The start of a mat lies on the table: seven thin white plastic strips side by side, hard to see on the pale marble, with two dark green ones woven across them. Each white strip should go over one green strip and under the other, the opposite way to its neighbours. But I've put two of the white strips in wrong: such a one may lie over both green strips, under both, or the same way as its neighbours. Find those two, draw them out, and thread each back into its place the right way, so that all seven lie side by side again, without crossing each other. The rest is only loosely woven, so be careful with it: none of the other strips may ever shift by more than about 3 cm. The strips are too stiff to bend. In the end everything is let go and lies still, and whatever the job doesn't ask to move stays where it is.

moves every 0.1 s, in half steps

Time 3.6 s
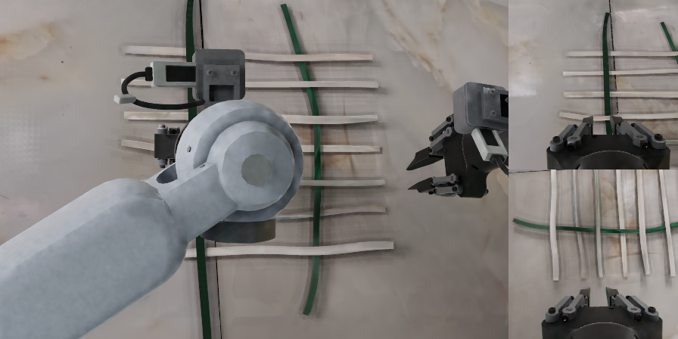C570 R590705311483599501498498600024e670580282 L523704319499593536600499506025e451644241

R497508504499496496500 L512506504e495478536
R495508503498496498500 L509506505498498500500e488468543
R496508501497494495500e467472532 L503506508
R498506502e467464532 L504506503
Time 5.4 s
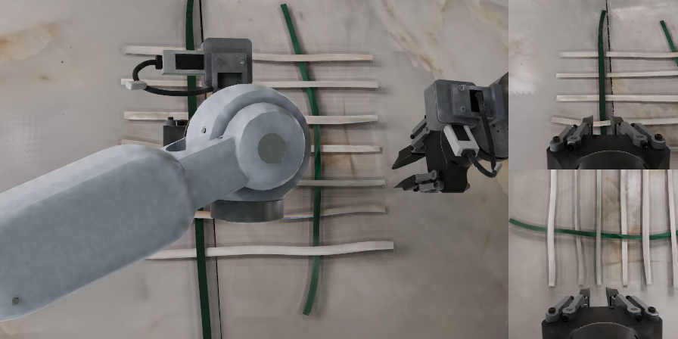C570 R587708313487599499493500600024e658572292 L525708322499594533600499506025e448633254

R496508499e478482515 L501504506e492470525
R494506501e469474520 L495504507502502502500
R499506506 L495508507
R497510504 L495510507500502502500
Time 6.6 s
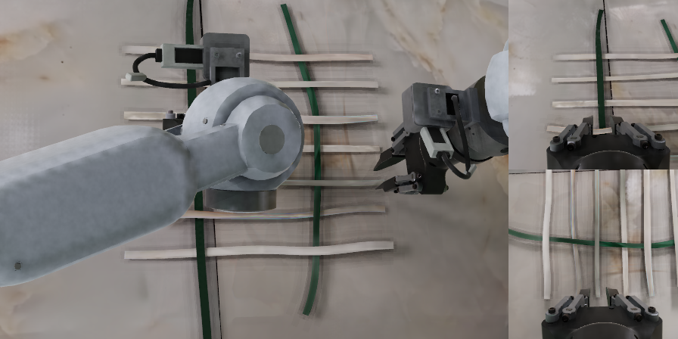C570 R582713313486599499494500600024e644566300 L525712325500594534600499504025e447625261

R502508500 L497506504
R498508500 L500508502
R494510499e472492512 L502508500
R492510499e466490513 L500510500
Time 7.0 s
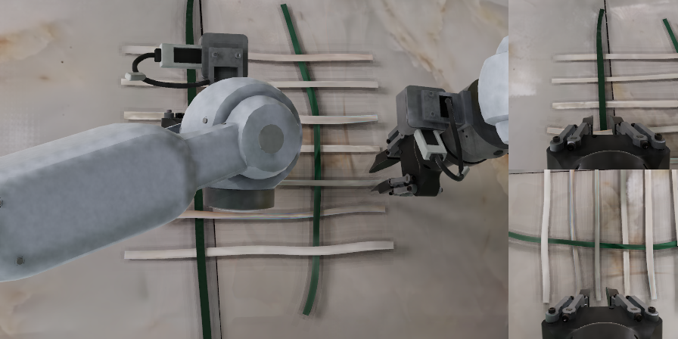C570 R581714313486599499495501600024e642566301 L525713326499594534600499504025e447624262

R500506502 L500508500
R500506502 L500510500e501488510
R496510499 L500510500e500488512
R492512499e478500509 L498510500
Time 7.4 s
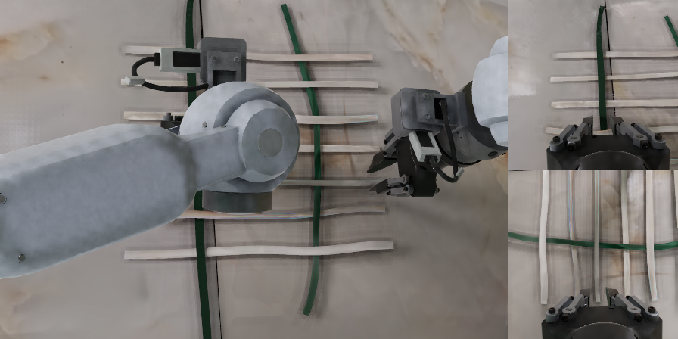C570 R581716313486599499495500600024e639566303 L525715325499594533600499504025e447623263

R494506499e477494509 L500508500
R502504502 L500506502
R504504503 L502506500
R500506500 L500506500
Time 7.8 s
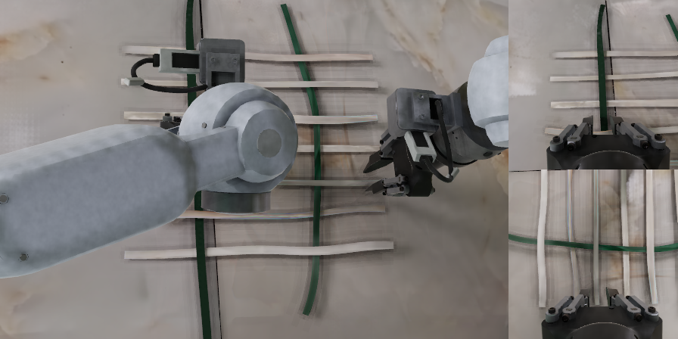C570 R580717313486599499494500600024e636565304 L525716326499594533600499504025e447623264

R500508498 L500508500
R500508498e485498506 L500508500e501490508
R500506500e483496506 L500508498e501490510
R502504500 L500504500
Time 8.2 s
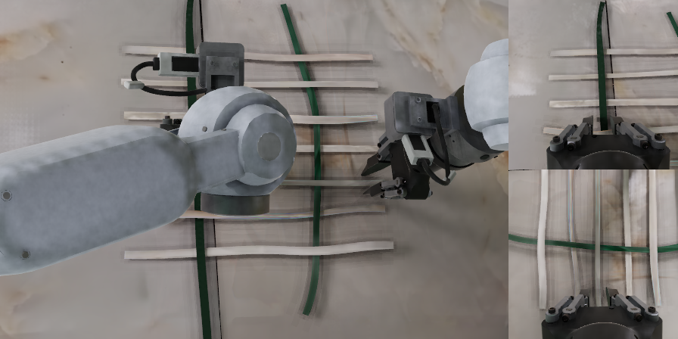C570 R580718313486599499494501600024e634565305 L525717325499594534600499504025e448622264

R502506502 L500506500
R502508500 L502506502
R500500500 L500500500
L500500500
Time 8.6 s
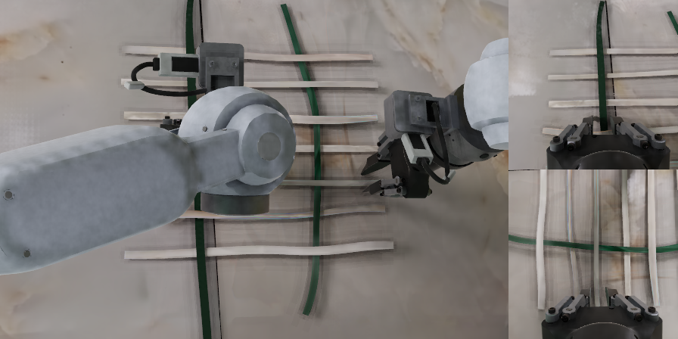C570 R580718313486599499494500600022e634565305 L525718326499594533600499504025e448622265

R500498500
hold
hold
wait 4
R501500496500500500483 L500498500500500500483
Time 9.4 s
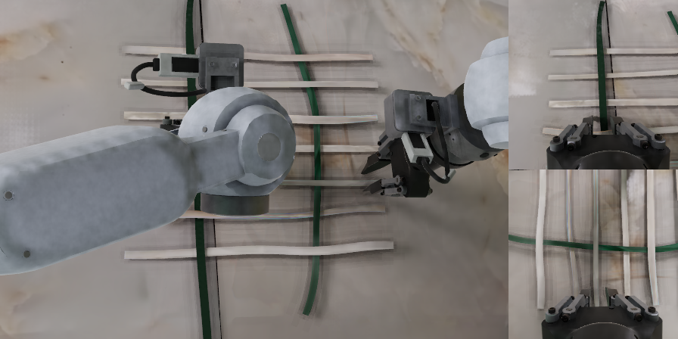C570 R580718313486599499494500600020e634565305 L525718326499594534600499504022e448622265

R503498494500500500483 L500498500500500500483
R503498496500502500489 L500498500500500500489
hold
hold
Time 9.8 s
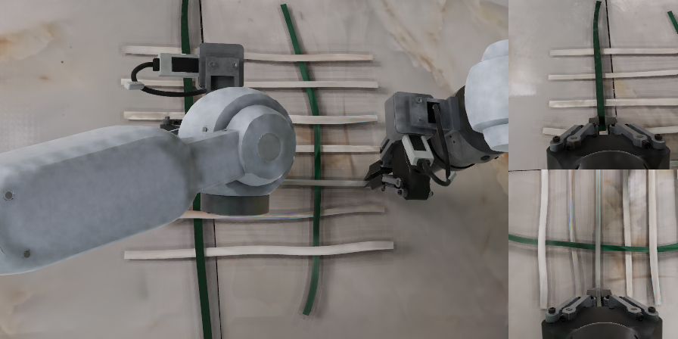C570 R580718312486599499495500600006e634564304 L525718326499594534600500504010e448622265

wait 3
R502494500 L500496500
R500488500 L500492500
R500486500 L500490500
R500486498500500502500 L500490502
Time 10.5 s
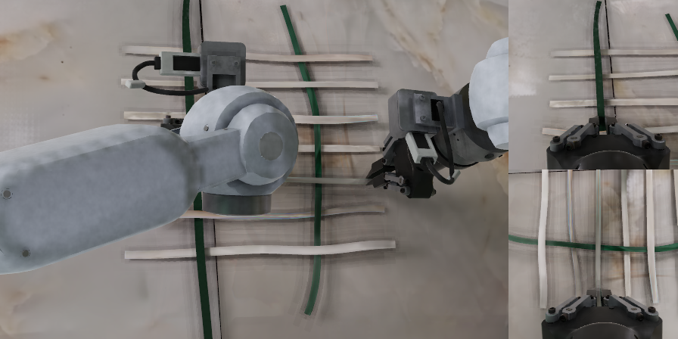C570 R580716313486599499495500600006e635563304 L525716325499594533600500504010e448621265

R500492500 L500494502
R500498500 Le499490506
Le499492506
hold
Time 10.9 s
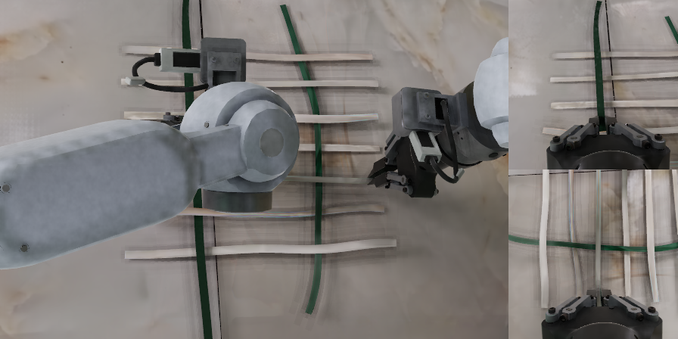C570 R580715312485599499496500600006e636562303 L525715326499594534600500504010e447620266

hold
hold
R514498500
R526498502 L500502498500502500500
R534498503500500498500
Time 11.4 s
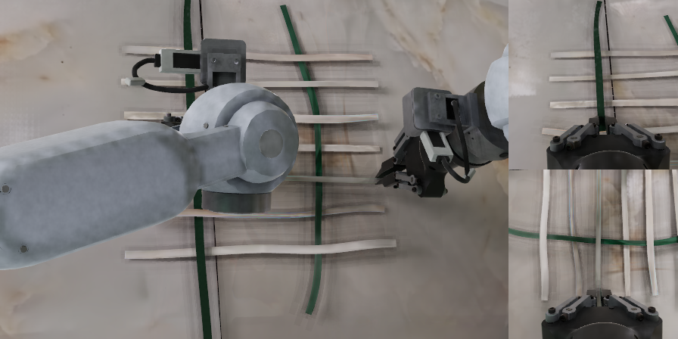C570 R584715313486599499495500600006e637561302 L525716326499594534600499504010e447620265

R532496501 L498500500500504500500
R548494501500498498500
R566494501
R558496504 Le503490510
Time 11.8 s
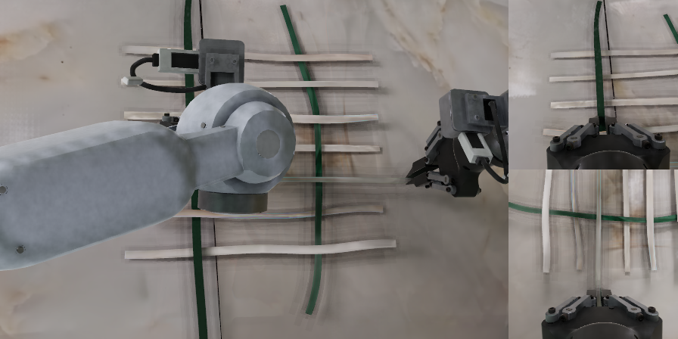C570 R593714313486599499494500600006e642559300 L525716326500594533600499502010e447620265

R556496504500500498500e537494479 Le503488510
R564494505501498496500e544494474
R554496504
R536490505501502492500
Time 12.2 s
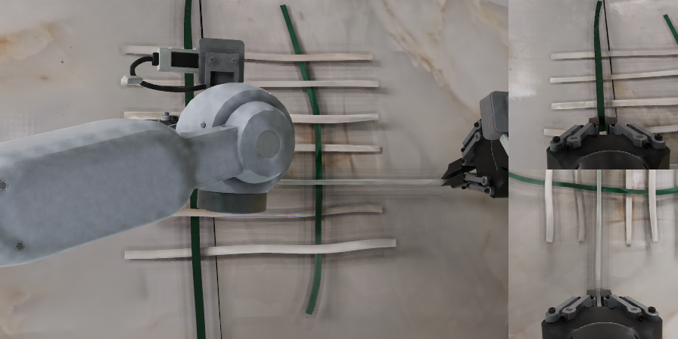C570 R604713313488599499493500600006e649558296 L525716326500594534600500502010e447619266

R532484505502500484500
R526482502501500482500
R520484501500500484500
R494496499501500492500
